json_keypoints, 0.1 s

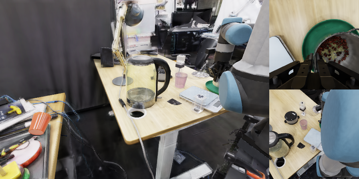R 367 -147 84, -1 -5 -100, -17 -98 5, 7. Camera -94 521 394, 82 -31 -48, -36 -93 -2
{"arm": {"points": [368.6, -141.6, 203.4, 369.5, -134.2, 82.8, 364.9, -160.7, 84.2]}}

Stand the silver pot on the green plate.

{"arm": {"points": [369.0, -141.5, 183.3, 369.2, -137.5, 62.9, 365.8, -157.2, 63.9]}}
